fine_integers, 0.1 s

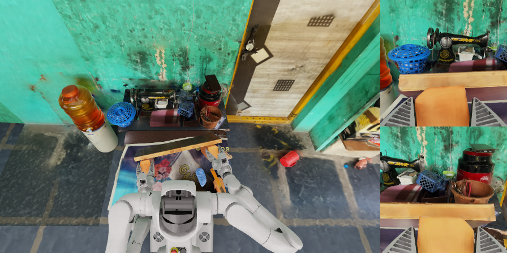R 406 -207 249, 87 24 -43, 26 -97 0, 81. L 303 231 235, 92 15 -37, 16 -99 1, 75. Camera -163 -19 1507, 51 -3 -86, -1 -100 3
40640,-20737,24898,-25193,-3389,-15988,8120,30337,23065,23532,-25231,-2095,-17114,7544

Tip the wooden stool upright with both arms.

37270,-21580,23624,-25389,-3304,-15807,7597,27178,22386,22439,-25315,-2091,-17018,7030
